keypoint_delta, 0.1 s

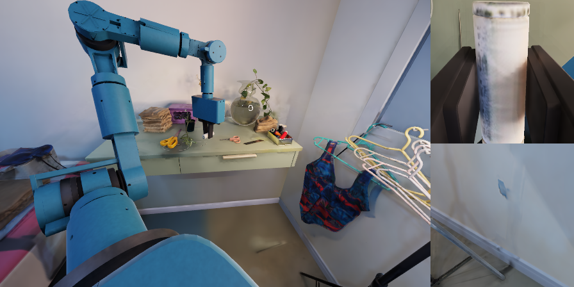R 562 668 -110, 69 39 61, 67 -3 -74, 72. L -28 265 573, 0 100 0, 75 0 -66, 18. Base. Head 47 29. Camera 327, 0 47 88, 100 -1 0

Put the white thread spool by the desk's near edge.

R500500500 L500502500489500508510500490 B500500500 E499500
